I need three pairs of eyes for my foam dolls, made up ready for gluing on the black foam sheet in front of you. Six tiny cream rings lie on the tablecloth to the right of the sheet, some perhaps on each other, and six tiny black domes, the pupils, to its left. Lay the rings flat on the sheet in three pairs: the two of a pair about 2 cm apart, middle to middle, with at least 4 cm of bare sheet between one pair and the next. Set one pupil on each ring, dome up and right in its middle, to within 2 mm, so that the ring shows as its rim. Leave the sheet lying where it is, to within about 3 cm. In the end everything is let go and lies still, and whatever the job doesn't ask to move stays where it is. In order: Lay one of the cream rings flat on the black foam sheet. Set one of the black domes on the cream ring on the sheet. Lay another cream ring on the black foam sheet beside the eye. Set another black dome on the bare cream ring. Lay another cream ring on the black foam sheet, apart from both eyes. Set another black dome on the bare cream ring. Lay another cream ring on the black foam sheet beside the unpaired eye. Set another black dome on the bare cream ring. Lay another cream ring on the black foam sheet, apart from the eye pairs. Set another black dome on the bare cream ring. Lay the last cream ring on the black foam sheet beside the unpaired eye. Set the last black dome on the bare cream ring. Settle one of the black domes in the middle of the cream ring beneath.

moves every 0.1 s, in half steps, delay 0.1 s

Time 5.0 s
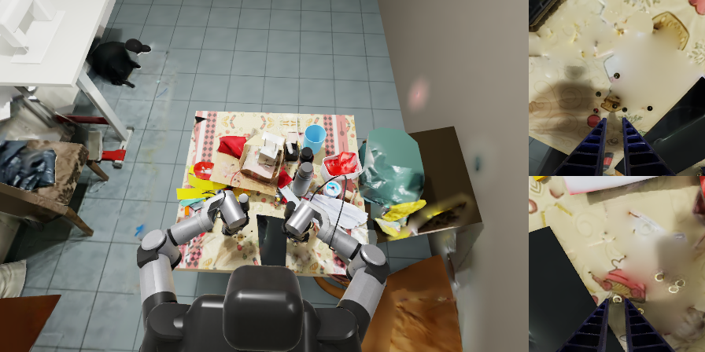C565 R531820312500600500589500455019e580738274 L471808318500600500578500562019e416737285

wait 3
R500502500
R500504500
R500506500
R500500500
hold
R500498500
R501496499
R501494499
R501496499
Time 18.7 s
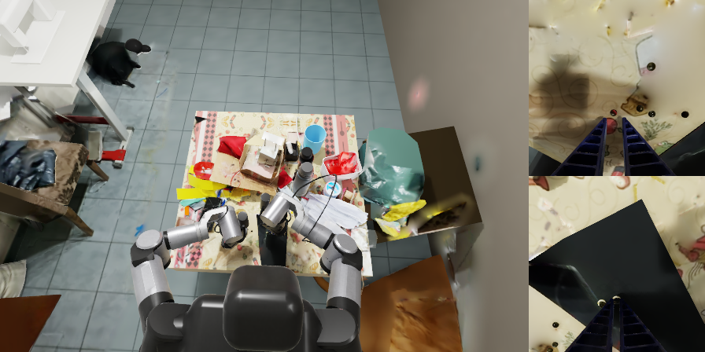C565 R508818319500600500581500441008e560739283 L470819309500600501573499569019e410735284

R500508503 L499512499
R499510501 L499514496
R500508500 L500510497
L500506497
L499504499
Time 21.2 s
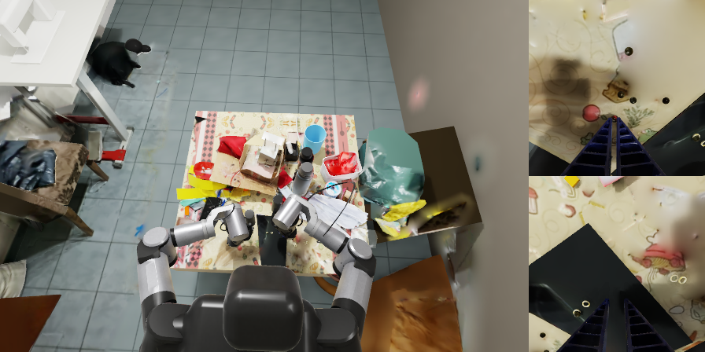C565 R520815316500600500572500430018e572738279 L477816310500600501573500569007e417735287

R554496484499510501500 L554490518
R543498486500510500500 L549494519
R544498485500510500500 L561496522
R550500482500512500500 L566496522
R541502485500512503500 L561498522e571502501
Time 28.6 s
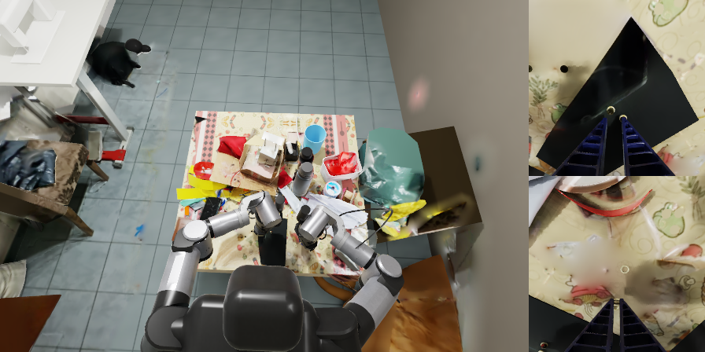C565 R539816307500600499548500412008e589737267 L501815322500600501573499569018e445730292

R456494498 L456500498
R442496498 L441500499
R438494496 L433502503
R441498496 L439504501
R436502498 L435506502
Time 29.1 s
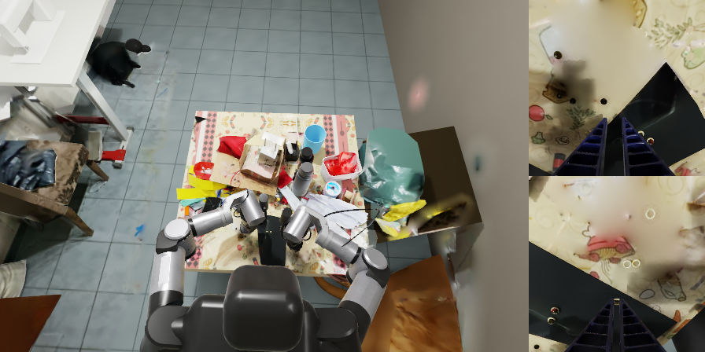C565 R524814306500600500548500412008e580740272 L487815323500600501573499569018e431729292

R441502496 L439508501
R451502498 L446508499
R456504498 L453510501
R465506498 L460510499
R475504500e481490515 L470508498
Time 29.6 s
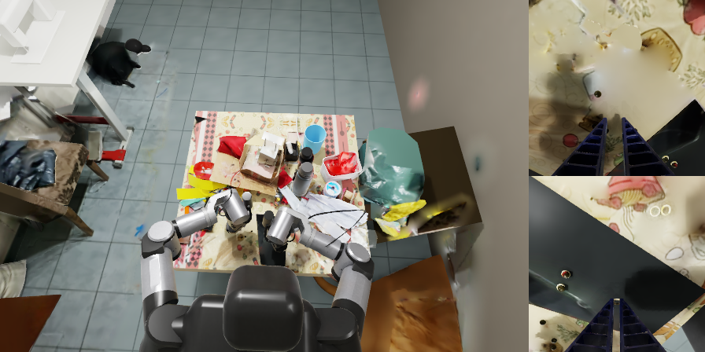C565 R509815305499600500548500413008e570743277 L473816324500600501573499569018e420729290

R480506500e489488514 L477510500
R484508501 L482514498
R489510500 L482514498e492514491
R491508503 L483512500
R491504503 L489508497
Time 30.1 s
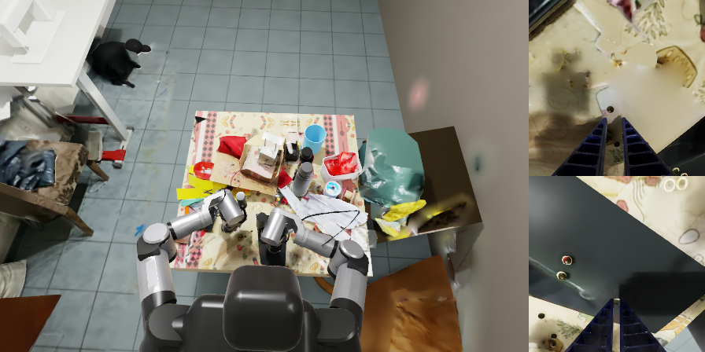C565 R505817304500600499548500413008e566742279 L468818325500600501573499569018e416730289

R496506501 L493510498
R500510503 L494512500
R501512501e503494503 L496516499
R501510501e503494503 L496514496
R504502504 L496508496
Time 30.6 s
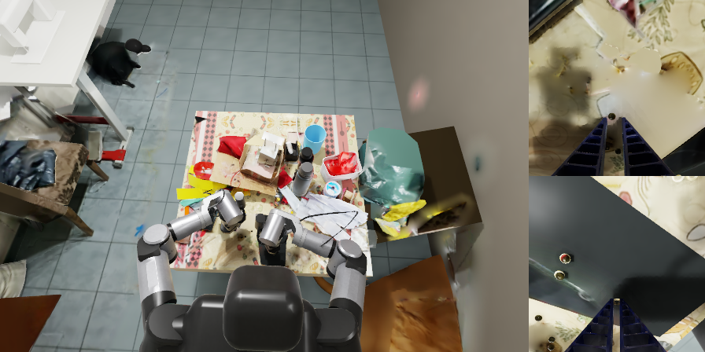C565 R503820304500600500548500413008e565742279 L468820325500600501573499569018e416732288

L496504496
L497504497
L497504497
L497504497
L497502497
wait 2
R500500500500500500510 L499502499499500501489
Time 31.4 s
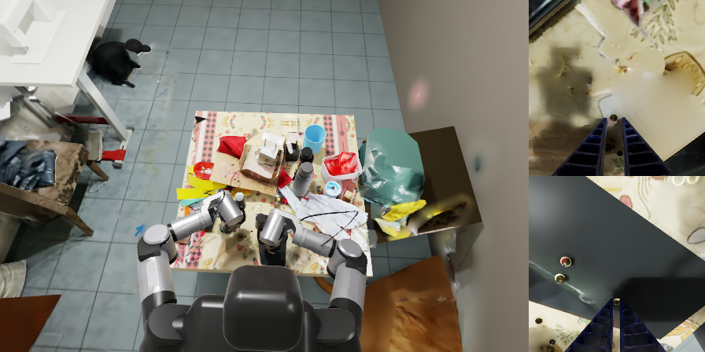C565 R504820305500600500548500412008e565742279 L467821325500600501573499569018e416732288

R500500500500500500510 L499502499499500501489
R500500500500500500507 L500502500500500500495
hold
hold
hold
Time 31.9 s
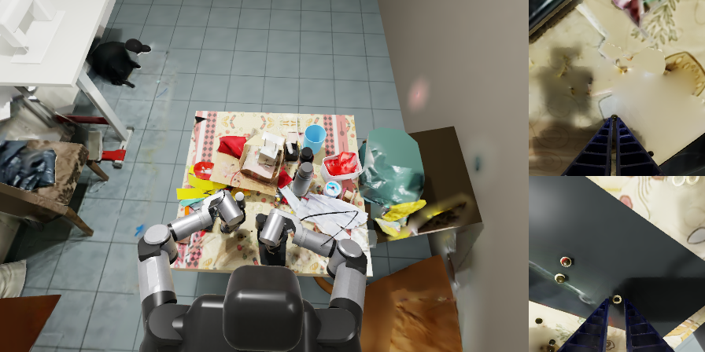C565 R504820305500600500548500412018e565742279 L467821325500600501573500569007e416732288

L499502499500500500508
R500492500 L499494499
R500484500 L499486499
R508480500500516500500 L500484500
R517480500500532500500 L504486504501498499500
R535486499500536500500 L508486503
R547490499501536501500 L511484500500496500500
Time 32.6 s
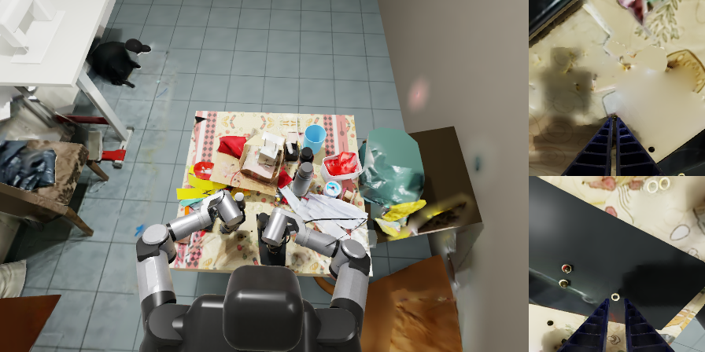C565 R507816305500600500534500406018e568741278 L467819324500600500572500569007e416731288

R557494498500536500500 L520484495
R559496498499534501500 L530484490
R558498499499534501500 L541484482501498499500
R557500498500536500500 L550484479
R547502496500534500500 L558488474500500500500
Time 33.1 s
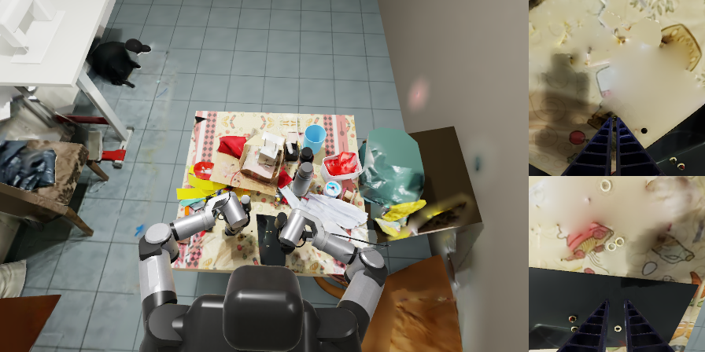C565 R522814305500600500501500400018e580741272 L474816320500600500569500572007e418731289

R541504499500532500500 L561490471
R525504500500522503500e523490489 L544492479501500499500
R520504500500520503500e519492490 L544494479e528516498
R520506497500524500500 L555496474500498500500e541518496
R517506497500522500500 L558496471
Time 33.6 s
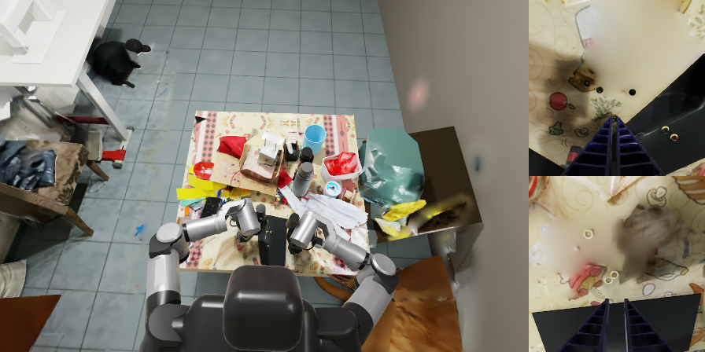C565 R531815305500600500476500403018e587740267 L487815313499600500568500573007e426733290

R513506499500520500500 L546498481
R508504500500522500500 L541500482501498501500
R507504499500518500500 L538500482
R507504499500514500500 L530500488
R504502499500508500500 L517498495
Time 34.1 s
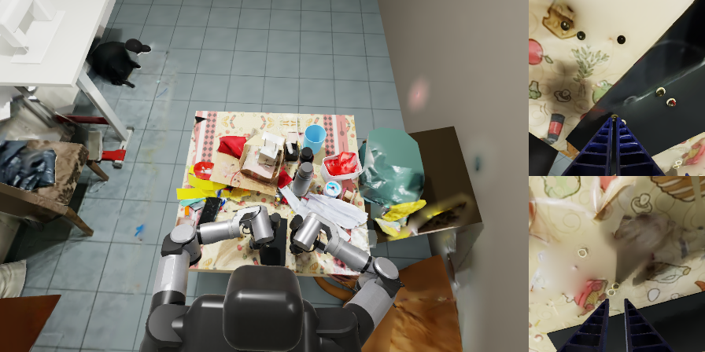C565 R533816305500600500459500409018e589741265 L499816307500600500567500574007e436736289

R503502500500510500500 L511500497
R503504500500516500500 L513502496501498499500
R503504497499516501500 L514504495
R500502497499512501500 L514504495
R501502499500510500500 L513504496
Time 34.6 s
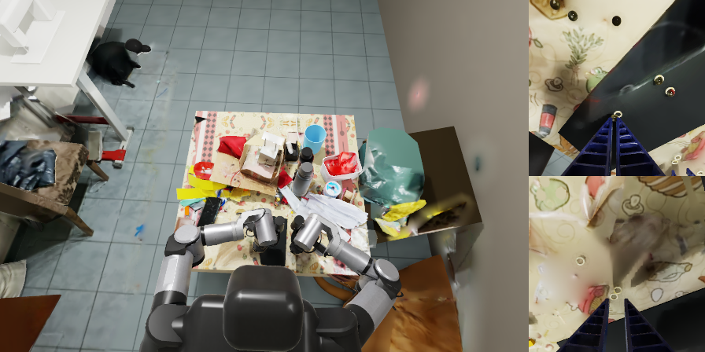C565 R534817306500600500448500414018e589741263 L502817305500600500567500574007e438737289

R501502499500508500500 L509502497
R500504497500518500500 L503504500
R499504499500528500500 L501508501
R497504497499520501500 L501508501
R499502499499508501500
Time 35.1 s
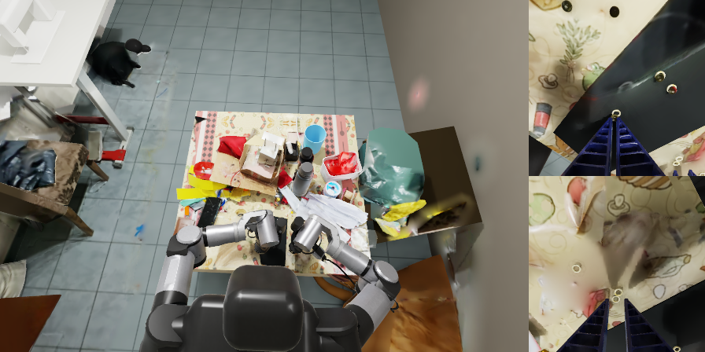C565 R535817306500600500436500424018e589743262 L503818305500600500567500575007e440737289

hold
hold
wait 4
R500506497
R500510497 L501502501
R500512500
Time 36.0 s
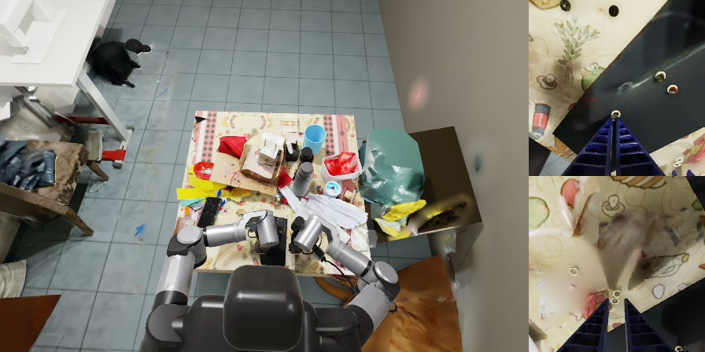C565 R535818305500600500434500425018e589743262 L503819305500600500567500574007e440738288

R500512500 L500504500
R499512499 L501504501
R499510499 L500504500
R500506500
hold
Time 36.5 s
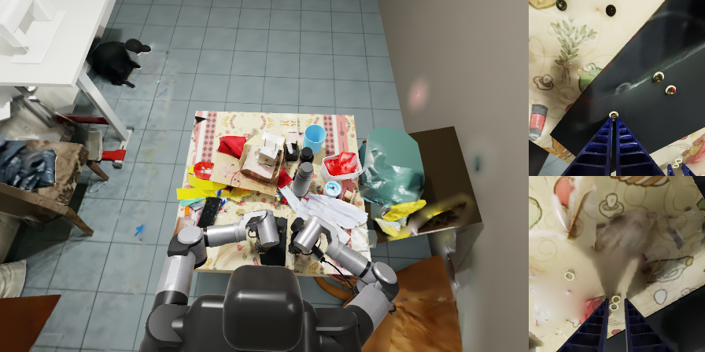C565 R534820305500600500433499425018e588744261 L504819305500600500567499574007e440738288

hold
hold
R500502500501498499490 L500502500500498500514
R500502500500498500490 L500502500500498500513
R499500499500500500495 L500500500500500500507
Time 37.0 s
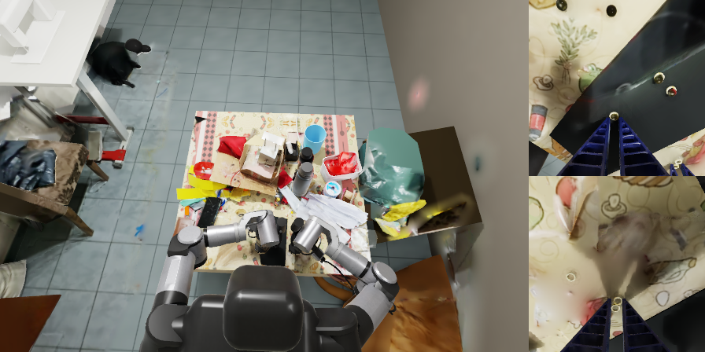C565 R535821305500600500434500425011e588744261 L504819305500600500566499575016e440738288

L501500499
hold
hold
R500492500 L500492500
R500484500 L500484500
R483476503500484500500 L480478508500494500500
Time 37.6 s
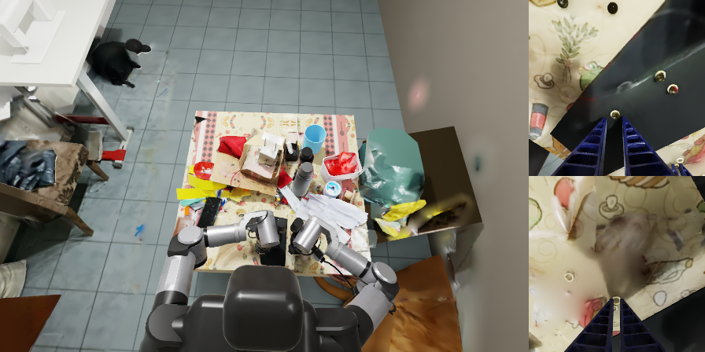C565 R534820305500600500434500425009e588744262 L504819305500600500567500575019e439738288

R467470504501470501500 L463478514500490500500
R450478501501470501500 L446486519500490500500
R445488501500474500500 L438494519500492500500
R445492501500478500500 L435496519500492500500
R445498501500478500500 L438500516500492500500
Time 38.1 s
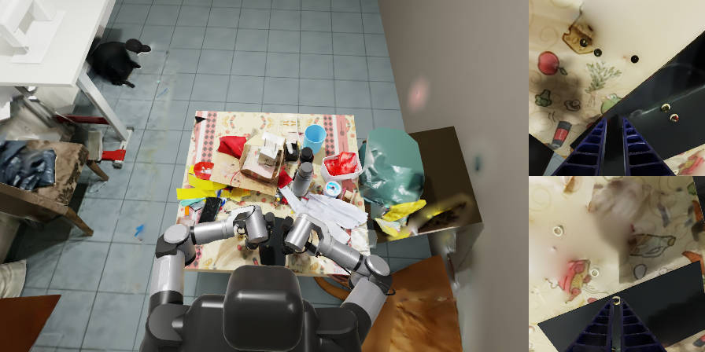C565 R524815305500600500453500412009e583743268 L491815309500600501561500579019e429736289

R448502501500478500500 L442504518500492500500
R458502502501482499500e470490529 L450504515499494499500
R469502502501488499500e478488524 L462502512499494499500
R475504503500486500500 L472508508500494500500e480510488
R480508503500484500500 L479512507500494500500e486514489
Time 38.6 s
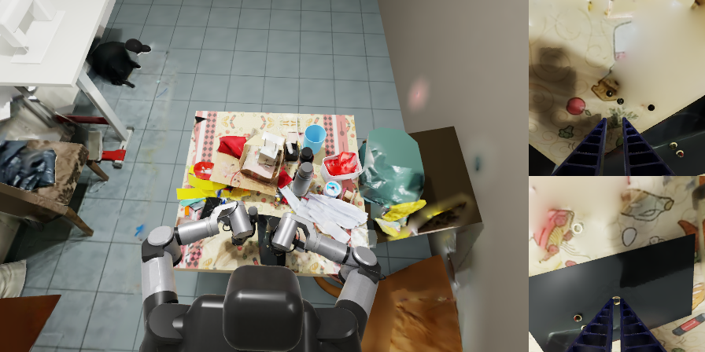C565 R513816304500600500469500405009e575743274 L478817313500600501556500583019e419735287

R484508501500486500500 L482512504
R487506501500488500500 L484508507500496500500
R489504503500492500500 L487506504
R491502503500494500500 L489506506500496500500
R496506501 L493508504
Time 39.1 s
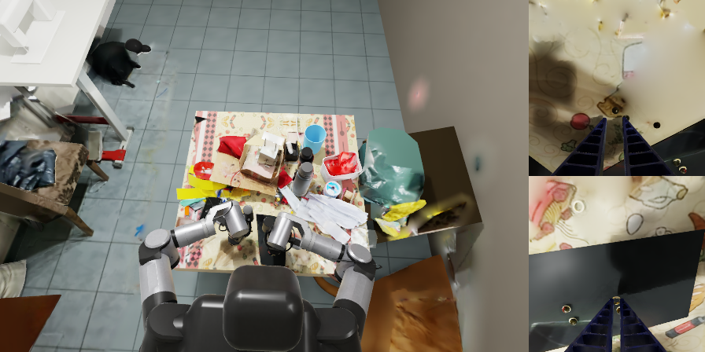C565 R509818304500600500479500402009e572743275 L474819314500600500553500585019e416737285

R499510501 L497510503
R499512501 L499510501
R500508500 L500508500
Re501494504 L500504500
hold
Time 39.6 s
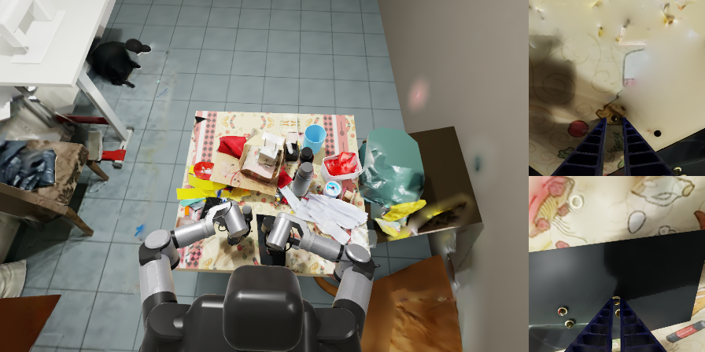C565 R508820304500600500480500402009e571744275 L474821314500600500552500585019e416738285

hold
hold
hold
R500500503500500500510 L500502500500500500489
R500500503500500500510 L500502500500500500489
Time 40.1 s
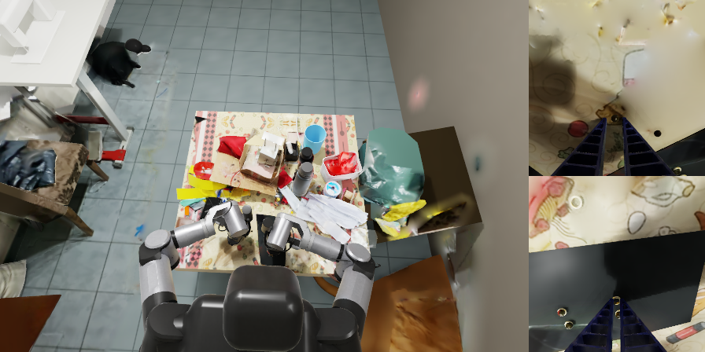C565 R509820304500600500480500402010e571743276 L474821314500600500552500585016e416738285

R500500500500500500506 L499502499500500500494
hold
hold
hold
R500492500 L499494499500500500508
R500484500 L499486499
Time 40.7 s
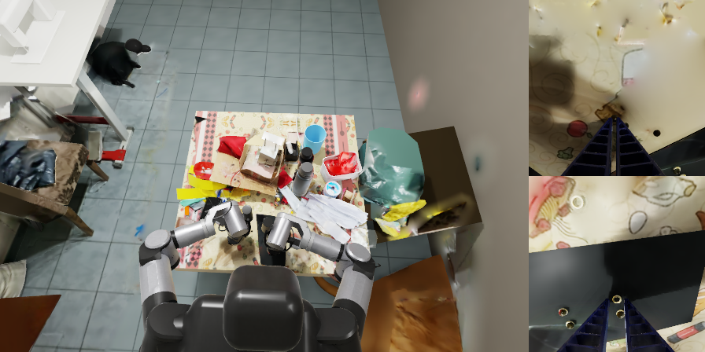C565 R509820304500600500480500402018e572742276 L474821314500600501552500585007e416738285

R508480503500484500500 L509478497
R518480504501468501500 L521474499
R535484508503466500500 L545476492
R547486508500466500500 L560480487
R555490508500468500500 L567486485
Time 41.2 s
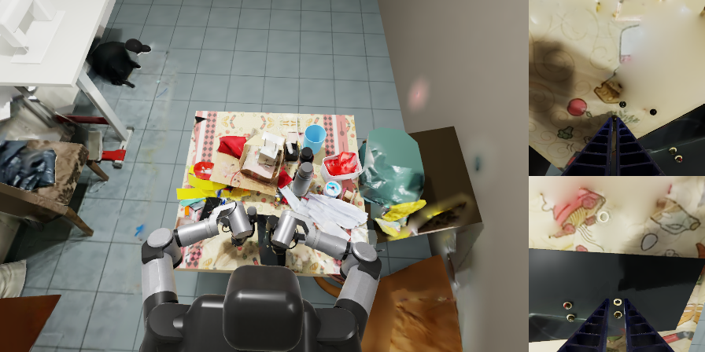C565 R514816305500600500503500400018e576739276 L480817312500600500552500585007e420737286

R558492511503470500500 L565492487
R542496506500480500500 L548494492
R547498505500480500500 L547496491
R561500508500472500500 L558498488
R551500506500480500500 L550498488
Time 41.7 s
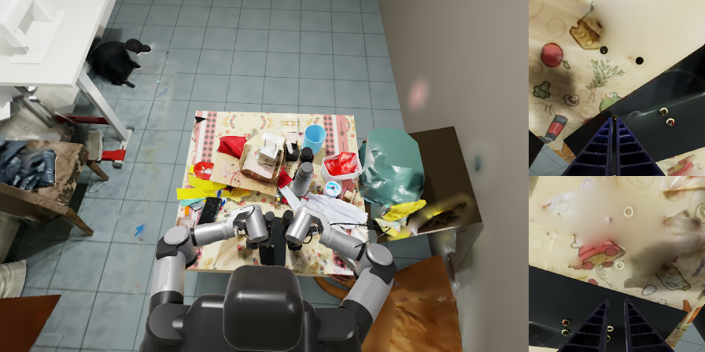C565 R528814307500600500529500404018e585733274 L496815308500600500552500585007e432738288

R545502506500482500500e523498480 L538500493
R548504506500476500500e523498480 L540504492
R547504505500480500500 L540502492
R535504505500482500500 L525504497
R531506503500484500500 L516504502
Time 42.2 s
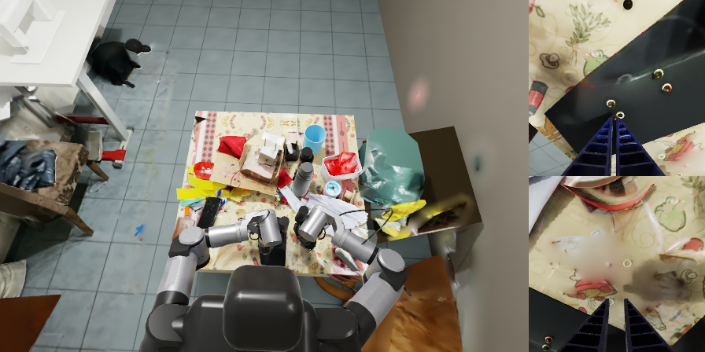C565 R540815308500600500548500413018e592731270 L506816305500600500553500585007e442738288

R525506503500486500500 L510504502
R523506500500488500500 L508502500
R517504500500490500500 L508502500e507486507
R510504499 L506500503e504484510
R507506499499492499500 L498500507
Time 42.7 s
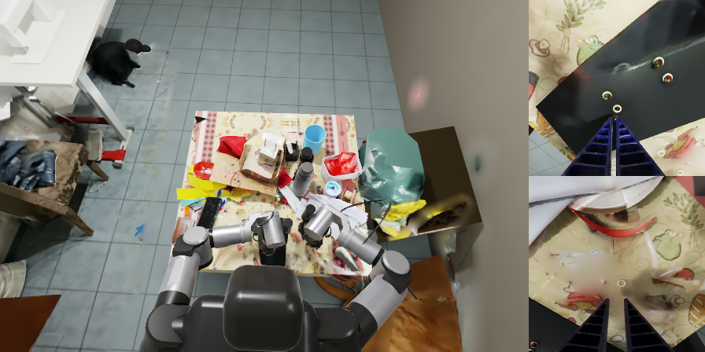C565 R545816309500600501558501419018e594729268 L509817304500600500553500585007e445738288

R510508499499486499500 L499504504
R508506500500486500500 L500504503
R508506503500486500500 L499504501
R510506502500488500500 L500504500
R504504501
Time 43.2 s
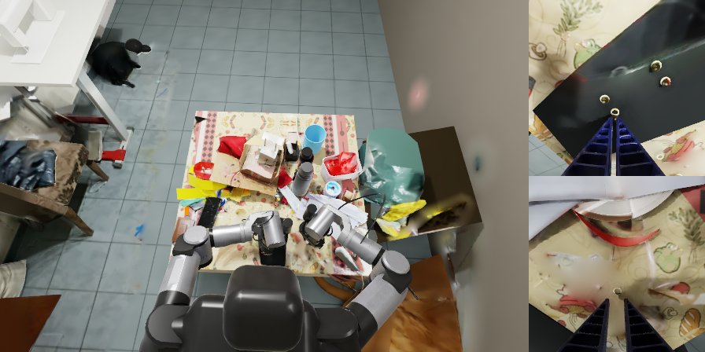C565 R547817309500600500568500427018e594729268 L509818305500600500552500585007e445737288

hold
hold
hold
R501506499 L500502500
R499512499 L499504501
R499514499 L499504501
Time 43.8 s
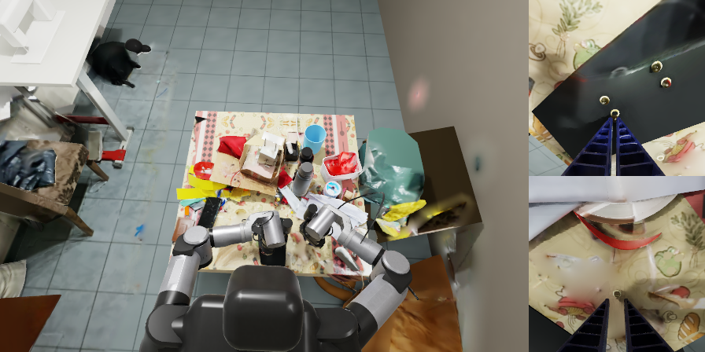C565 R548818309500600500569501427018e594729268 L509819305500600501552500585007e445737288

R500512500 L499504501
R501512499 L499504501
R500510500 L500504500
R500506500 Le500490506
Le500490506
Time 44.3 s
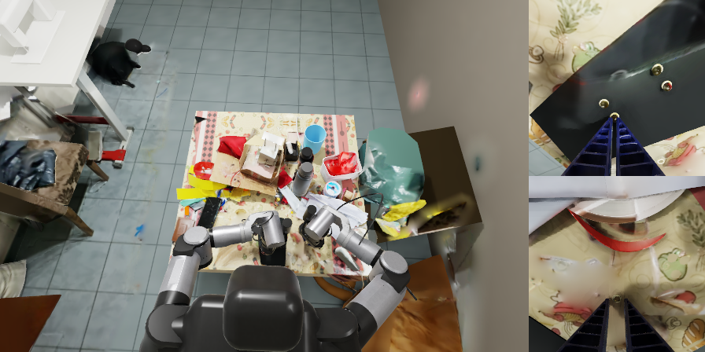C565 R547821309500600500569500427018e593730268 L509820305500600500552500585007e445738288

L499498504
L499498504
hold
hold
hold
hold
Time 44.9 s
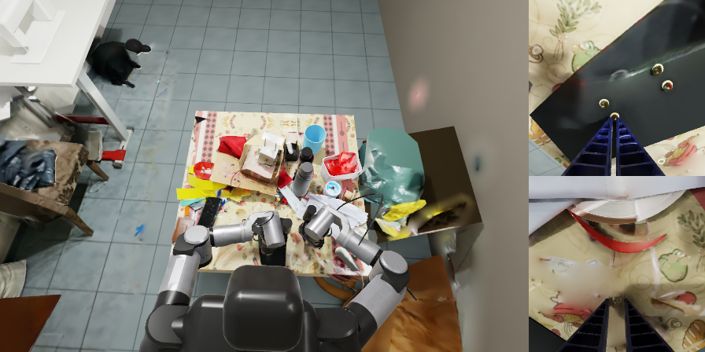C565 R547821309500600500569500427018e593731268 L509820305500600500552500585007e445737288

hold
hold
R500500500500500500490 L500500500500500500514
R500500500500500500490 L500500500500500500513
R501500499500500500495 L500500500500500500507
hold
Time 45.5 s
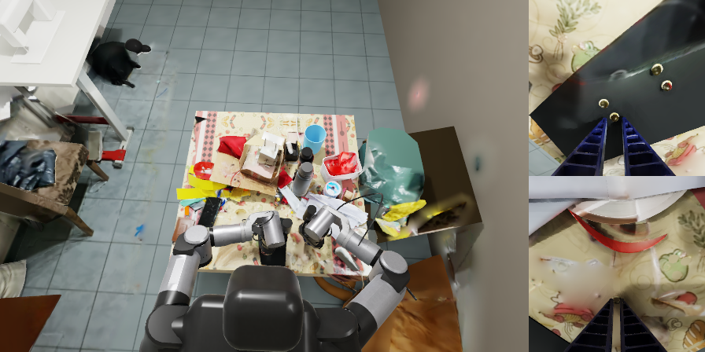C565 R547821309500600501569501427009e593730268 L509820305500600501552500585019e445736289

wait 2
R501492499 L500492500
R500484500 L500484500
R494480500 L493482504500504500500
R490480501 L486484511500508500500
R476482495 L471486522500510500500
